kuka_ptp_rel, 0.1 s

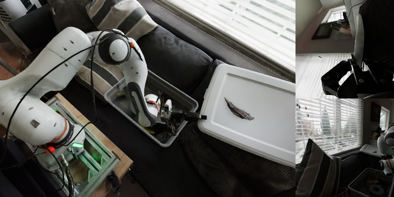R joints 8 76 -29 -109 -120 95 114, 515 -427 343, 49 -82 30, 27 -18 -95, 16. Camera 110 -396 1119, 34 30 -89, 66 -75 0

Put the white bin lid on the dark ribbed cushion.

PTP_REL {A1 -0.03, A2 -0.01, A3 0.00, A4 0.07, A5 0.07, A6 0.18, A7 -0.17}
GRIP(0.0)
